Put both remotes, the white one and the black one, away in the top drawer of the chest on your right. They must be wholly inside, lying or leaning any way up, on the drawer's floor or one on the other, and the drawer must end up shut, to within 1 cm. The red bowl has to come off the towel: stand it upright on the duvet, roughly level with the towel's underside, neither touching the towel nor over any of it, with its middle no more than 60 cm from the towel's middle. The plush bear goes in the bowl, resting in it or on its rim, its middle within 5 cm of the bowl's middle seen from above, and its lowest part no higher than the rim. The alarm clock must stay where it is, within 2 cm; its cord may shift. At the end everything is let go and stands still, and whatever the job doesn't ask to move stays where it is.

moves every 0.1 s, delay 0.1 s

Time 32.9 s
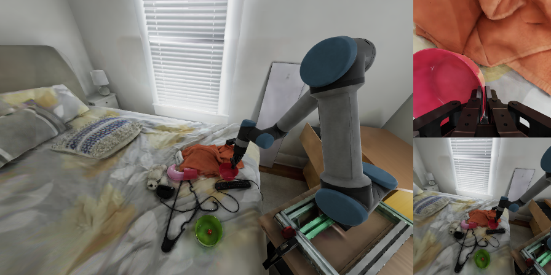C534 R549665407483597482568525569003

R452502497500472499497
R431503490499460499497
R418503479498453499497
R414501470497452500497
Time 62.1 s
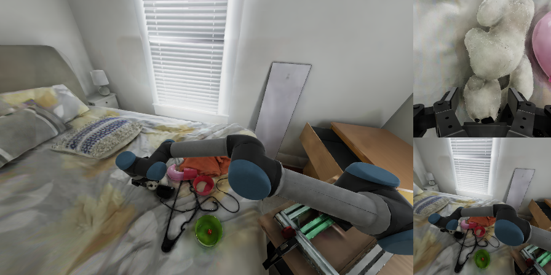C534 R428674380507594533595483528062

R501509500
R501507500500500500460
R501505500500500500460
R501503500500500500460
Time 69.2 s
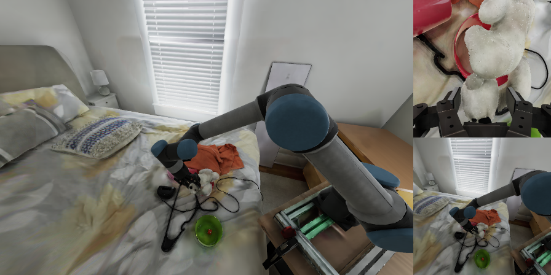C534 R492661366549587499584452474066

hold
hold
hold
hold
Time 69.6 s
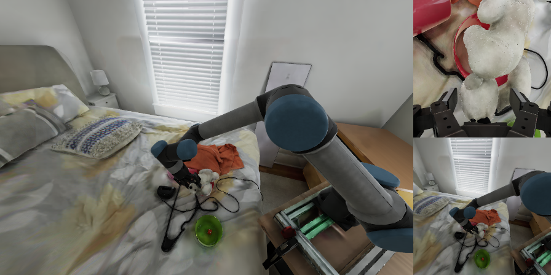C534 R492661366550587499583452474067

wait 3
R495481500
R489461501
R485442506
R485437512
R491457510
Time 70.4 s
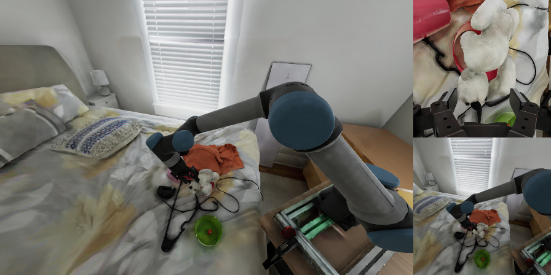C534 R488645367551586499583451474067

R496480505
R499496501
R499496501
R499496501
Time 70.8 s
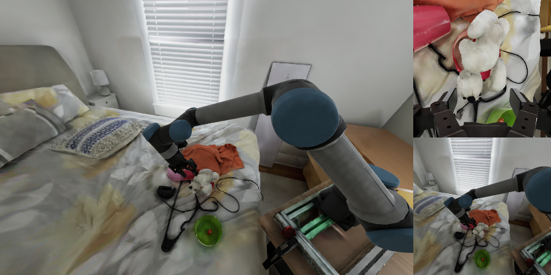C534 R487641368550586499583451474067

R500498501
hold
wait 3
R496502505500499501500
R487507517501494503500
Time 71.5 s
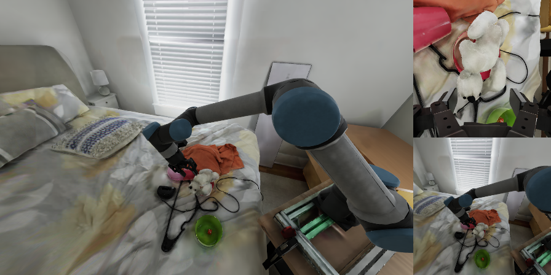C534 R487640369550587499584452474067

R475516535502488504500
R464525552504481505500
R456531566505477505500
R453534575507474504500
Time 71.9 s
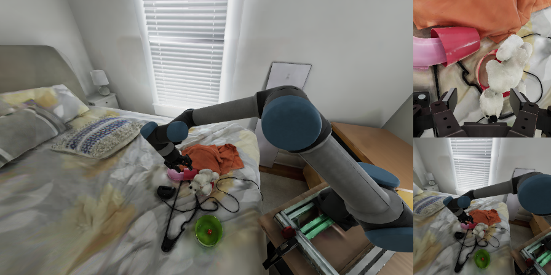C534 R477645382544589509589457487067

R454535580508473502500
R458533580510473501500
R465530576510475499500
R472526569510478497500
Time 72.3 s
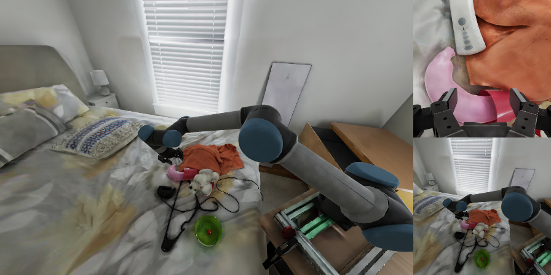C534 R458657414532588535590460516067

R479522557509482496500
R486517543507487496500
R493513526505492497500
R498508512502497499500
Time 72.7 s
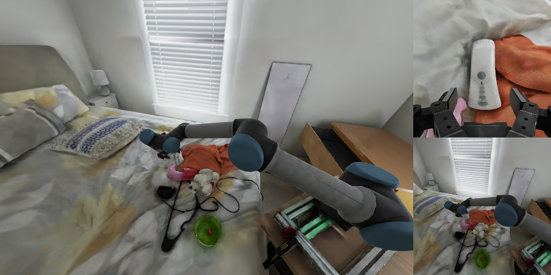C534 R452662431528582549584454528067

R500506503
R501505500
R501504500
R501504500
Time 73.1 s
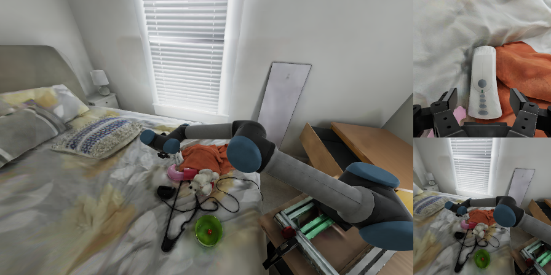C534 R452663432527582550584455529067

R501503500
R501502500
R501502500
hold
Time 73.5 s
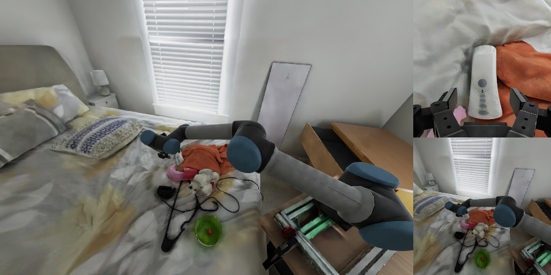C534 R452663432528582550584454529067

hold
R502506503
R504510506501499500500
R505514509
R505513509501498501500
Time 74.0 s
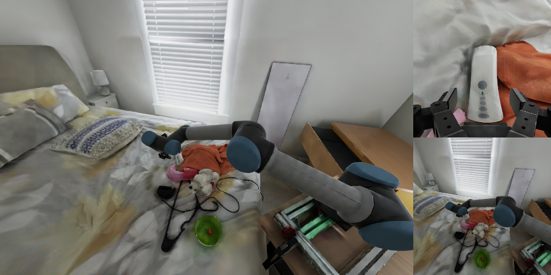C534 R453666434527582551584454529067

R504510508
R504510506
R503508506
R503510505
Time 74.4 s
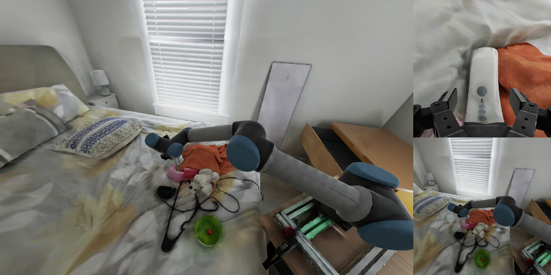C534 R454670436526582551584455530067

R503510505
R503509504
R503508504
R502506503
